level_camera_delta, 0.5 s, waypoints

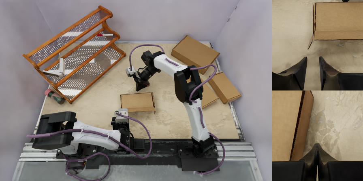R 10 823 463, -67 65 -36, -31 20 93, 0. L -72 789 258, -7 41 91, 100 2 7, 24. Camera 861, 0 88 48, 100 -1 0

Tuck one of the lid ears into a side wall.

R500501499501501500500 L501500498499501501524
